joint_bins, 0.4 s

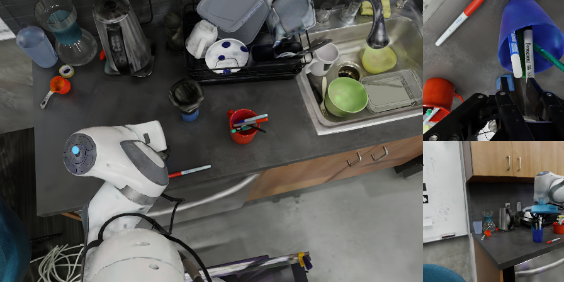R joints -9 -26 26 -159 -26 149 79, 427 63 142, 35 -30 -89, 68 74 1, 28. Camera 99 -11 932, 36 -8 -93, -20 -98 1

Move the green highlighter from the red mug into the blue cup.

137 119 122 130 137 116 120 78
